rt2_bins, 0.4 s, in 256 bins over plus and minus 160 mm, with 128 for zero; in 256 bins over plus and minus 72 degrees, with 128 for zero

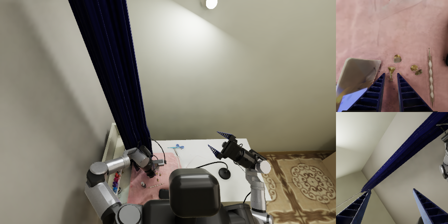R 383 -204 437, 44 81 38, -55 58 -60, 84. L 387 136 18, 2 -34 -94, -99 -11 2, 26. Camera -96 56 1184, 68 -2 -73, -5 -100 -1

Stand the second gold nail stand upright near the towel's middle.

0 128 128 128 128 128 128 46 128 128 128 110 125 123 188
